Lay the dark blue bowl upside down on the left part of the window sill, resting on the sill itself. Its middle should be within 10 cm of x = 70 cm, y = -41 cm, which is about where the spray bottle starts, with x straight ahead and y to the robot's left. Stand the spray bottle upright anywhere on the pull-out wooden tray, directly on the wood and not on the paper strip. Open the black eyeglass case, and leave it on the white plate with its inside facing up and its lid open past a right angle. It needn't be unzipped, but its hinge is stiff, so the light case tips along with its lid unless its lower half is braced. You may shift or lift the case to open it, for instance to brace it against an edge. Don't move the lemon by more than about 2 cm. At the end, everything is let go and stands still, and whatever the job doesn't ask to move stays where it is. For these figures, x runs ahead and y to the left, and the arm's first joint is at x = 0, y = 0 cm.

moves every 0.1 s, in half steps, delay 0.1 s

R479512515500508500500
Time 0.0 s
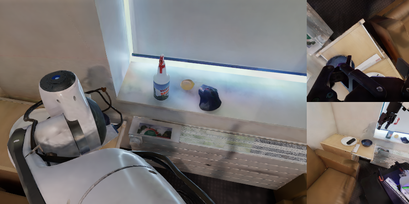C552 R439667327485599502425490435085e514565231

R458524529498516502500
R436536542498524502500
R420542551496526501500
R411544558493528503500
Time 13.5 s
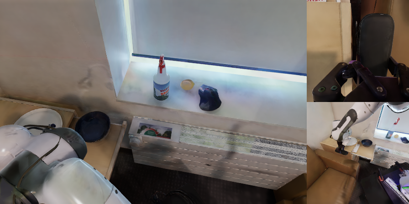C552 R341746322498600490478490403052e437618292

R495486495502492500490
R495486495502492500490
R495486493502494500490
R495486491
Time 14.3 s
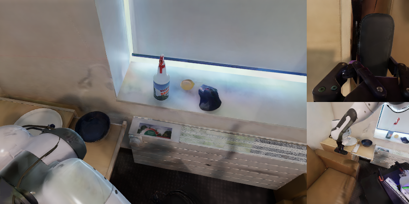C552 R340745322497600491481491402052e437617292

R509498497
R509500497
R509500497
R509500497
R508500499
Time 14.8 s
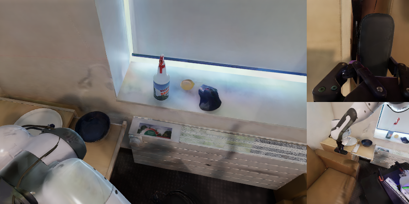C552 R340744322498600491481491402052e437617292

R506498499
R504498501
hold
hold
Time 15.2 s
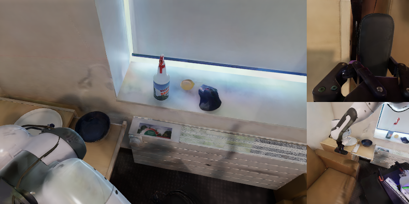C552 R340744321498600491481491402052e437616292

hold
hold
hold
hold
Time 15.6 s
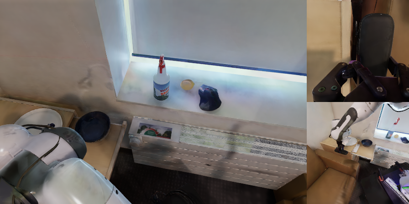C552 R341744322498600491481491402052e437616292

hold
R499504506
R502508513
R503512519
R502514525
R502518525
R498520526
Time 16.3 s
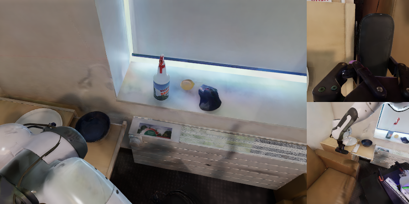C552 R342744324498600492480492402052e438616292

R496522526
R494526525
R491522529
R490520535
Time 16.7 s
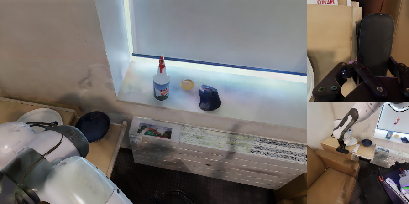C552 R343745326499600492481492402052e438617293

R491512541504500501490
R492506545508500499490
R492496545516500499490
R492484547525500496490
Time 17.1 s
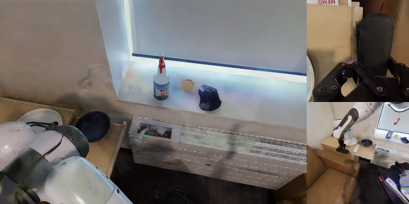C552 R344745326499600492481492402052e438616293

R493474550533500496490
R493466552538500494490
R496460556541502497490
R500462557541502497490
